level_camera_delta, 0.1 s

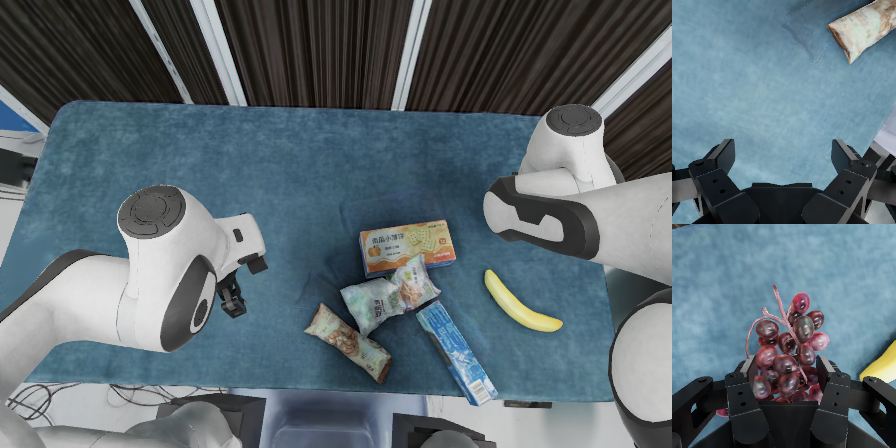R 400 769 318, 22 97 -6, -28 1 -96, 52. L -196 696 164, 0 100 0, 40 0 -91, 85. Camera 868, -1 93 37, 100 1 0

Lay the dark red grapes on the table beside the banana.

R501502497500500500485 L500500500
